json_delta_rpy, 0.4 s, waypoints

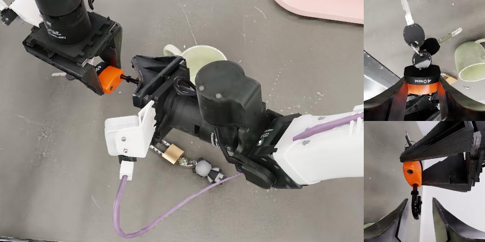R 260 91 171, 42 89 -20, 33 5 94, 35. L 260 147 162, -1 -1 -100, 91 -42 0, 43. Camera -114 -10 728, 48 5 -88, 8 -100 -1

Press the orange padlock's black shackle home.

{"right": {"position": {"x": -8.3, "y": 0.0, "z": -5.4}, "rotation": {"roll": 21.6, "pitch": 46.1, "yaw": -1.3}, "grip": 0.23}, "left": {"position": {"x": 1.0, "y": -1.0, "z": -2.1}, "rotation": {"roll": 0.0, "pitch": 0.1, "yaw": -0.2}, "grip": 0.00}}
